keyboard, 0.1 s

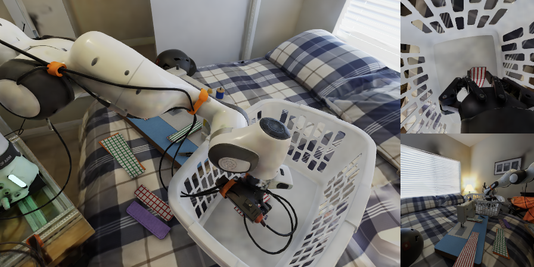R 154 643 315, -3 100 -4, -64 1 77, 47. Camera 732, 1 70 71, 100 -2 0

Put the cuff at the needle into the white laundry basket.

> f3 x11
